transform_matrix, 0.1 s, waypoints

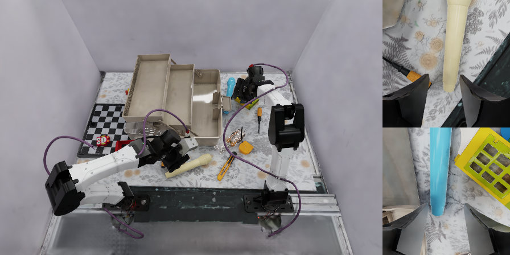R 505 -209 80, 57 24 -79, -11 -92 -37, 52. L 150 85 99, 27 -46 -85, -88 -48 -3, 46. Camera -190 -3 947, 52 3 -86, 1 -100 -2
right matrix: 0.816 -0.114 0.567 0.505 -0.298 -0.923 0.243 -0.209 0.496 -0.367 -0.787 0.080; gripper: 0.052
left matrix: 0.395 -0.876 0.275 0.150 -0.749 -0.481 -0.456 0.085 0.531 -0.025 -0.847 0.099; gripper: 0.046

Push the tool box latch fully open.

right matrix: 0.803 -0.167 0.572 0.510 -0.375 -0.888 0.268 -0.197 0.463 -0.429 -0.776 0.089; gripper: 0.051
left matrix: 0.358 -0.903 0.236 0.139 -0.758 -0.429 -0.491 0.079 0.545 -0.003 -0.838 0.086
